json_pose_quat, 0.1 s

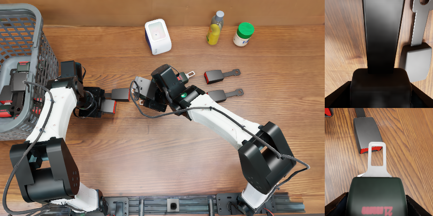R 378 73 117, 41 49 -77, 90 -34 27, 51. L 350 244 88, 17 -26 -95, 97 -14 21, 49. Camera 35 46 888, 35 -3 -94, -4 -100 1
{"right": {"position": [0.378, 0.073, 0.117], "rotation": [0.074, -0.747, -0.570, -0.333], "gripper": 0.051}, "left": {"position": [0.350, 0.244, 0.088], "rotation": [0.156, 0.754, 0.638, -0.020], "gripper": 0.049}}

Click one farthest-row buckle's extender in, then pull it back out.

{"right": {"position": [0.394, 0.073, 0.105], "rotation": [0.109, -0.741, -0.570, -0.337], "gripper": 0.030}, "left": {"position": [0.374, 0.237, 0.090], "rotation": [0.142, 0.753, 0.642, -0.018], "gripper": 0.030}}
